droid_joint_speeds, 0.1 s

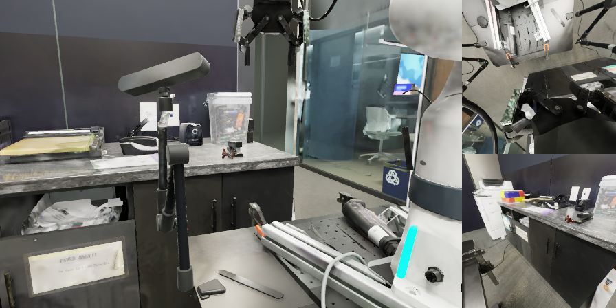R joints 6 -46 16 -155 7 119 24, 331 118 301, 15 -4 -99, 17 99 -2, 89. Camera -247 384 246, 93 -30 -20, -30 -95 0

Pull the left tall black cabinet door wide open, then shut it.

[-0.24, 0.52, 0.19, 0.20, -0.67, 0.36, 0.52, 0.00]
